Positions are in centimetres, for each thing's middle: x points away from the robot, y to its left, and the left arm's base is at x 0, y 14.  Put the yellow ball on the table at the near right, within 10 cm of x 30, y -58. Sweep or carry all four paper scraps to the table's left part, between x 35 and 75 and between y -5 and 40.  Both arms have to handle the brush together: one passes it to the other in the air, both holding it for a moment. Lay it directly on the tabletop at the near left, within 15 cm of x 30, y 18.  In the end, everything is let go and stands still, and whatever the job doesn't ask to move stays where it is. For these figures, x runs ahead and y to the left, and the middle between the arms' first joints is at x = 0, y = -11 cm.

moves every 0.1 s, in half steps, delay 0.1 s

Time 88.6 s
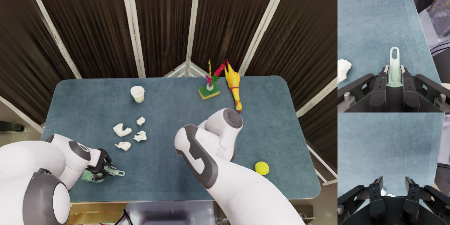C561 R517721329467594506482500402046e548600226 L433753312550586490482499402021e427601258

L494534500
L496528502
L500516504
L500514502
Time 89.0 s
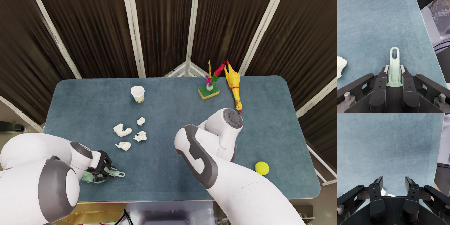C561 R517721329467594506482500402046e548600226 L432758312550586491482499402021e428603265

L500516502
L498516502
L498516504
L500514502
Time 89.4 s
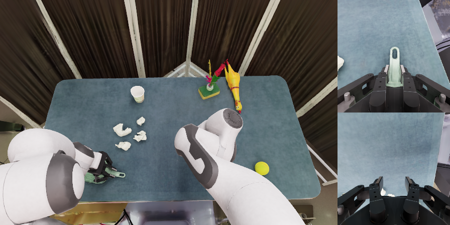C561 R517721329467594506482500402046e548600226 L432762312550586491482499402021e430605269

L500510502
L500504502
hold
hold
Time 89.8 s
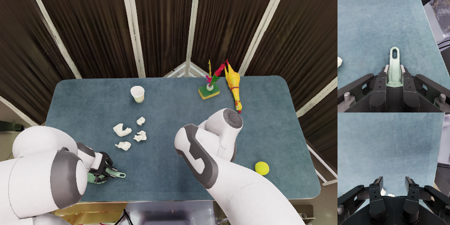C561 R517721329467594506482500402046e548600226 L433763312550586491482500402021e430605270

hold
L498500502500500502527
L498500502500500502527
L500500500500500500527
L502500498500500500518
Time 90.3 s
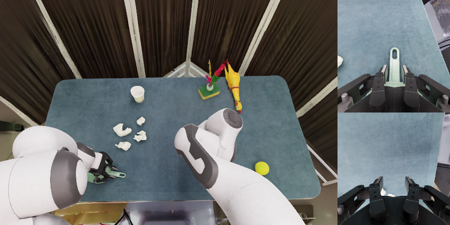C561 R517721329467594506482500402046e548600226 L432763312549587491482500402038e430605270

L500500500500500500509
hold
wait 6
L492482501
L484466503
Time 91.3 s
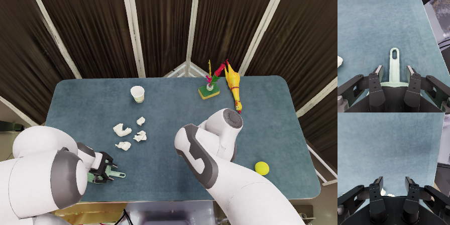C561 R517721329467594506482500402046e548600226 L432763312549587491482500402048e430605269

L479438507
L480428505
L483420507
L487420507
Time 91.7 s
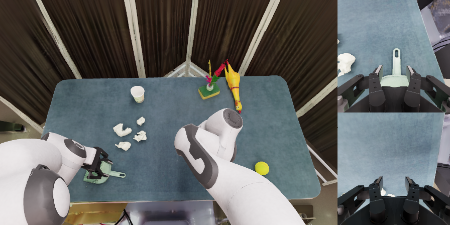C561 R517721329467594506482500402046e548600226 L428751315549587492483500402048e425601256

L491430507
L494440506
L496470500
L498492498
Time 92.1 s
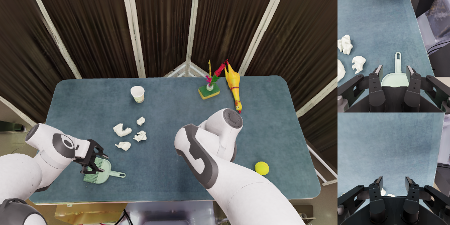C561 R517721329467594506482500402046e548600226 L427736317549587492483500402048e422599242

L498506496
L498504500
hold
hold
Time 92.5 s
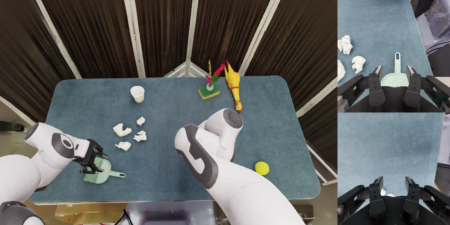C561 R517721329467594506482500402046e548600226 L427737316549587491482500402048e422599241

hold
hold
hold
hold
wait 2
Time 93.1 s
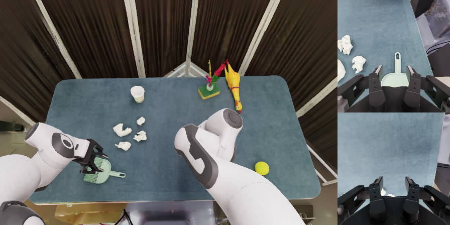C561 R517721329467594506482500402046e548600226 L427737316549587491482500402048e422599241

hold
hold
hold
hold
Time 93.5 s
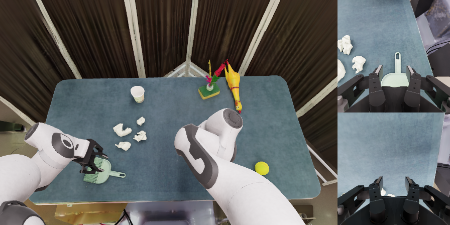C561 R517721329467594506482500402046e548600226 L427737316549587491482500402048e422599241

hold
hold
hold
hold
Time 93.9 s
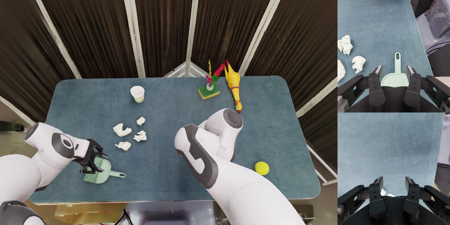C561 R517721329467594506482500402046e548600226 L427737316549587491482500402048e422599241

done
